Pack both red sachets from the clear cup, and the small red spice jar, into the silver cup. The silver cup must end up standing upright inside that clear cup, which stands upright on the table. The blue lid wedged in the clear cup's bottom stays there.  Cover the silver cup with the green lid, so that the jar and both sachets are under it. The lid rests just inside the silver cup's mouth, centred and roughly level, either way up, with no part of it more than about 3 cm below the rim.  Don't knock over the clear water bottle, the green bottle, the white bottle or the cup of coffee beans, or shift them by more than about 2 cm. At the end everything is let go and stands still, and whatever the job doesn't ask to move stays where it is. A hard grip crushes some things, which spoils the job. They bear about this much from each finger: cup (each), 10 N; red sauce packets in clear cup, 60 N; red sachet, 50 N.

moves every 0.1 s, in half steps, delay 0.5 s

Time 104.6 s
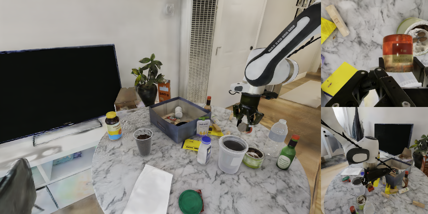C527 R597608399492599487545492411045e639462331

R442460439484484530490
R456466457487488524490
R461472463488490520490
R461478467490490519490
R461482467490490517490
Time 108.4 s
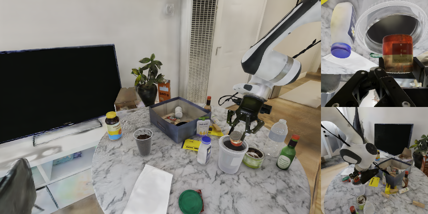C527 R575602373454579458566498425045e639461329

R499526508506500499490
R499526506506500499490
R499528504
R499524504506498499490
R499522504506498499490
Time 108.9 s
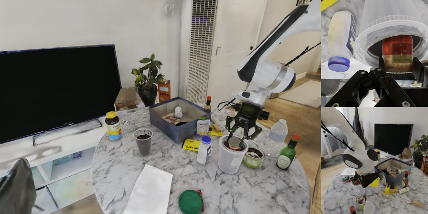C527 R575609373454579458566498425045e636464334

R499518504506498499490
R499516504
R499512504
R499510504506500497514
R499508504506500497508
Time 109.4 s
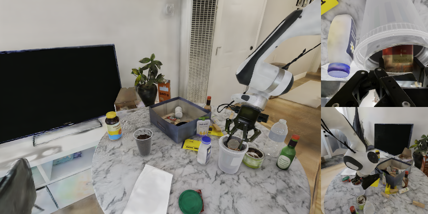C527 R575613373454578458566499425045e634465337

R501508504506500497508
R500508502
R502506500
R504504498
R506502497
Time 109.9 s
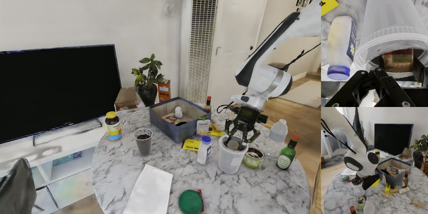C527 R575614374454579459566499425048e634466338

R506500497
R504500498
R504498498
hold
hold
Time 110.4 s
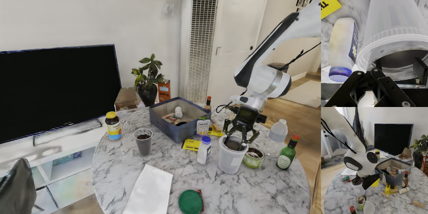C527 R575615374455580460566500425053e634466338

hold
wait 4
R500472500
R500448500
R502426498
R503412494
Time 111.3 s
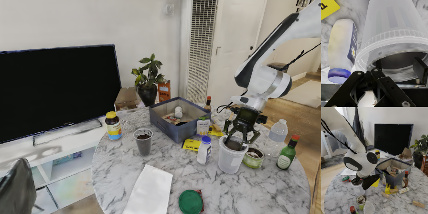C527 R575615374455580460566500425053e634466337

R486432472501496490500
R465458450506492483500
R447484430509488477500
R454498439509490477500
R450508442513490476535
R449512448515490476535
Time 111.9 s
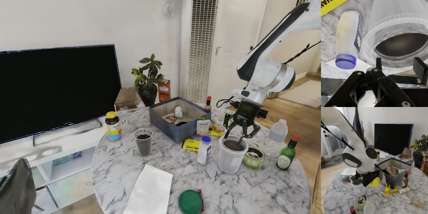C527 R574607376454580462566503425053e636463332

R443516447517488474533
R454512458513492478525
R448516456515492478516
R444522457515492478508
R435528452519490475500
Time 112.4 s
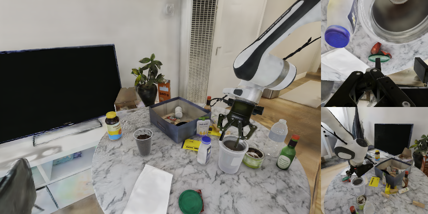C527 R564604365466587465572500430064e636460324

R443526461514494480500
R434532460514494482500
R431538463516494480500
R424544457519492477500
R433540466514494482500
